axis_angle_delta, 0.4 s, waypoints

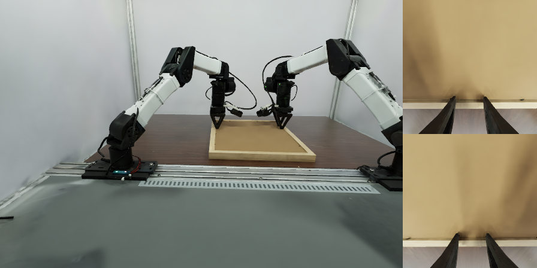R 407 -176 36, 0 -2 -100, 100 -2 0, 44. L 388 116 37, -3 2 -100, -100 0 3, 47. Camera -560 130 303, 95 6 -31, 6 -100 0

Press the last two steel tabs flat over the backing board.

right position: -3.9 -0.1 2.8; rotation: 0.22 0.75 -0.62 2.1; gripper: 4.4
left position: -3.5 0.2 2.7; rotation: 0.07 0.45 0.89 1.2; gripper: 4.7
